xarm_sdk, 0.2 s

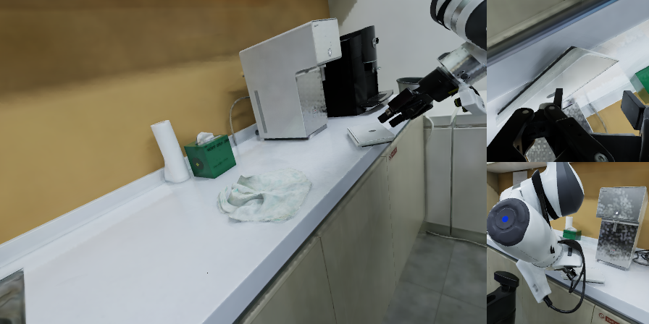R 426 -289 63, 80 19 -57, 12 88 46, 60. Camera 191 450 281, 73 -60 -32, -68 -69 -26
arm.set_servo_cartesian([425.7, -289.4, 62.9, 140.8, 43.0, 143.0])
arm.set_gripper_position(615)

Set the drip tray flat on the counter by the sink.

arm.set_servo_cartesian([400.9, -278.0, 66.8, 123.5, 33.5, 112.9])
